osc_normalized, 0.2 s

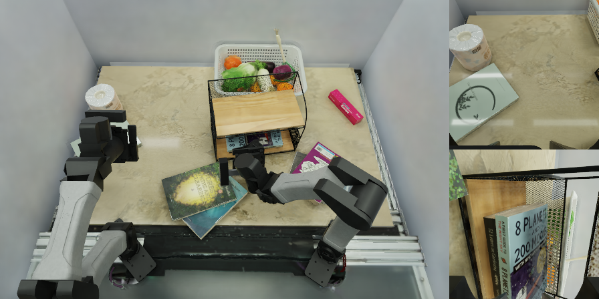R 327 -92 86, 89 16 -43, 42 5 90, 42. L 250 309 192, 76 0 -65, 0 -100 0, 60. Camera -158 14 939, 49 0 -87, 1 -100 1

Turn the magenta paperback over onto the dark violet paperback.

[0.008, -0.001, -0.001, 0.006, -0.003, 0.001, -0.14, 0.000, 0.000, 0.000, 0.000, 0.000, 0.000, -0.60]
